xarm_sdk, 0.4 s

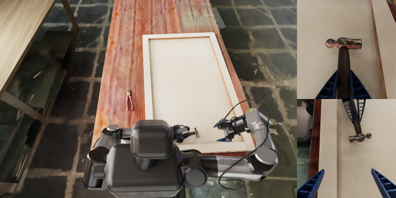R 228 -461 145, -1 48 -88, 100 3 0, 86. L 256 -289 39, 15 -84 -53, -98 -18 0, 20. Camera -110 -23 1200, 50 0 -87, -1 -100 -1
right.set_servo_cartesian([228.3, -461.0, 144.7, -179.9, -28.8, 91.6])
right.set_gripper_position(720)
left.set_servo_cartesian([255.8, -289.5, 39.1, 179.8, -58.2, -79.6])
left.set_gripper_position(165)

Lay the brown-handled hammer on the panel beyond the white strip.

right.set_servo_cartesian([228.1, -461.1, 144.6, -179.9, -28.8, 91.5])
right.set_gripper_position(719)
left.set_servo_cartesian([256.3, -292.7, 30.6, 180.0, -58.6, -80.0])
left.set_gripper_position(0)
